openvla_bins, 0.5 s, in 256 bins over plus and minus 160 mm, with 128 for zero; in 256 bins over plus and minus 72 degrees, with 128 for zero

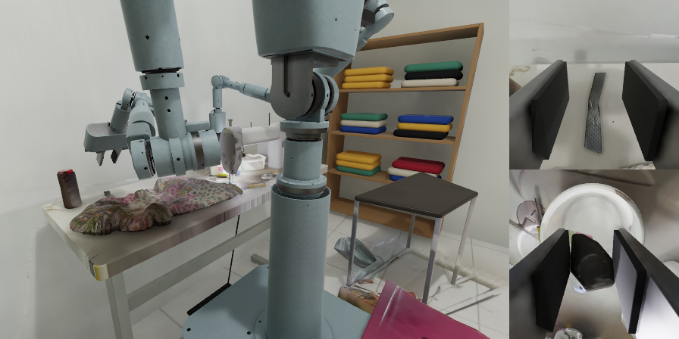R -169 -90 1188, -2 96 27, 8 -27 96, 28. L -513 -35 880, -56 52 65, 66 -20 73, 38. Camera 343, 0 -96 -26

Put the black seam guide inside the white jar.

127 175 147 128 127 128 0 128 128 128 128 128 128 111
